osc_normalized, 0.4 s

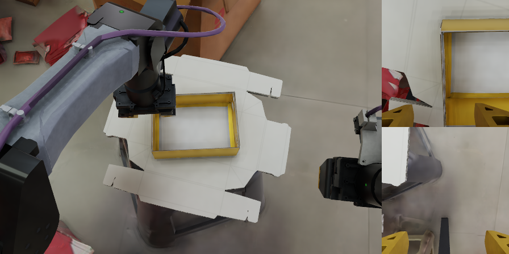R 259 -239 132, 28 0 -96, 0 -100 0, 56. L 361 110 94, -2 0 -100, 14 -99 0, 43. Camera 118 7 700, 34 4 -94, 10 -99 0

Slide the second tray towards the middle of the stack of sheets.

[0.000, 0.000, 0.000, 0.000, 0.000, 0.000, -0.23, -0.118, 0.155, 0.108, 0.000, 0.006, -0.003, 0.04]
